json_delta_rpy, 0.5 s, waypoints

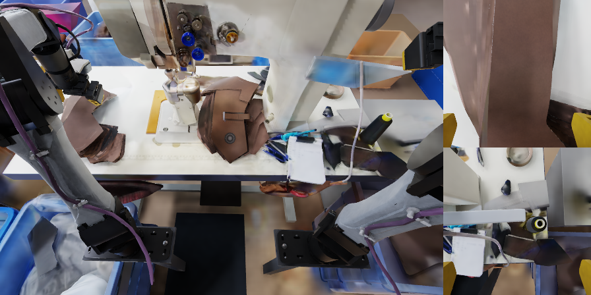R 274 -394 314, 50 0 -87, -1 -100 0, 93. L 378 448 117, 13 21 -97, 7 -98 -21, 87. Camera -84 -1 553, 56 2 -83, 3 -100 -1

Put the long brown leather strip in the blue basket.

{"left": {"position": {"x": 1.1, "y": 4.2, "z": -33.4}, "rotation": {"roll": -0.2, "pitch": 0.6, "yaw": 0.3}, "grip": 0.92}}
